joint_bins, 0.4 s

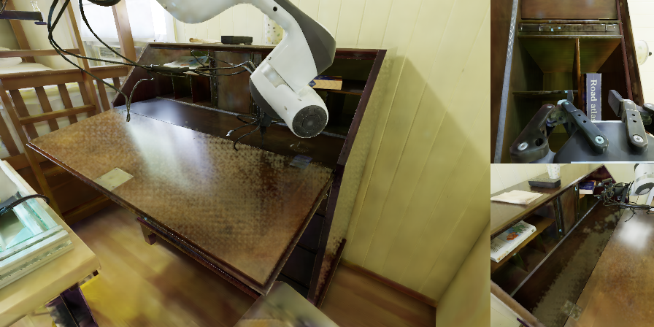R joints -30 58 -22 -79 115 88 -42, 714 -359 144, 85 53 2, -1 -1 100, 58. Camera -9 -693 285, 72 50 -47, 57 -82 1

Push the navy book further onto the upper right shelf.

140 99 131 76 160 168 103 166
